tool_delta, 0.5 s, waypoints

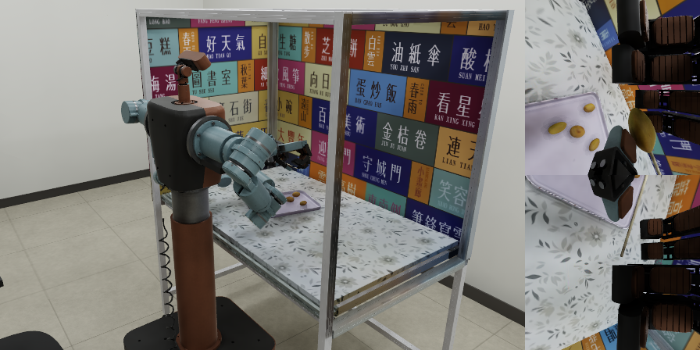R 140 624 1787, 19 98 -10, -97 18 -15, 27, tips -73 -76 105, -74 -110 111, -52 -124 110, -14 -81 62, 5 -92 52. L 82 656 1970, 44 87 23, 74 -50 46, 17, tips -70 83 99, -71 112 107, -45 114 102, -12 83 62, 8 92 53. Camera 851, 0 34 94, 100 0 0

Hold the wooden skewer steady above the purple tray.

R500501501500499500475t501494494i506514491m509524485r500500500l500500500 L502501500500500500497t499500500i500500500m500500500r500500499l500500500
